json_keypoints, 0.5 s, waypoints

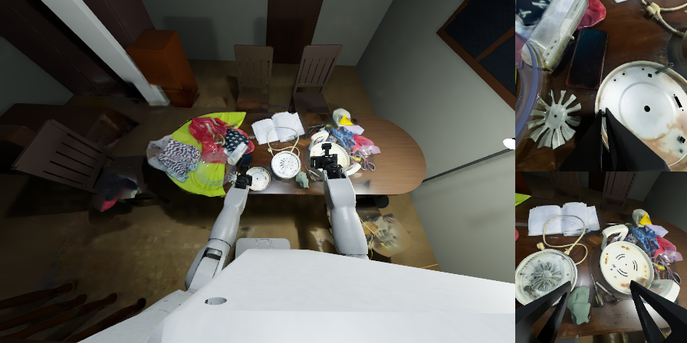R 602 -306 258, 78 -11 -62, 0 -98 17, 89. L 566 138 44, 64 -7 -76, -11 -99 0, 6. Camera 158 60 971, 44 0 -90, 1 -100 1
{"right": {"points": [508.4, -293.1, 332.2, 601.6, -252.3, 248.4, 601.8, -359.9, 267.4]}, "left": {"points": [488.8, 146.3, 135.3, 564.3, 125.1, 43.5, 567.1, 150.6, 43.6]}}

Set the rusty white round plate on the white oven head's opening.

{"right": {"points": [507.5, -292.0, 330.2, 600.7, -251.3, 246.3, 600.9, -358.9, 265.4]}, "left": {"points": [488.0, 142.7, 225.5, 564.0, 123.9, 134.0, 566.3, 143.8, 134.1]}}
